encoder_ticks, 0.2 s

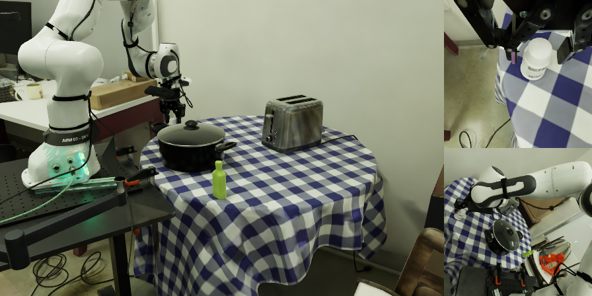R joints 35 37 0 -116 -2 153 16, 486 343 48, 0 0 -100, 37 -93 0, 61. Camera -207 -1185 609, 49 79 -38, 85 -53 0
2446,2470,2047,731,2024,3787,2229,61

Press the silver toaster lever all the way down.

2446,2462,2046,724,2021,3789,2229,61
